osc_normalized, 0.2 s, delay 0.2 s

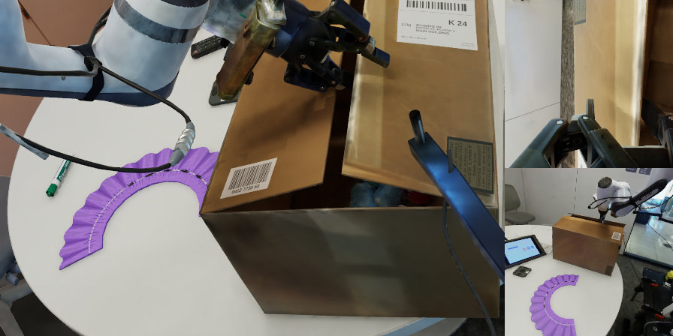R 613 -289 324, 6 -70 -71, -8 70 -71, 51. Camera -4 -561 871, 56 48 -67, 31 -88 -36

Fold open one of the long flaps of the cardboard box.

[0.032, -0.181, 0.187, 0.119, 0.006, -0.006, -0.15]
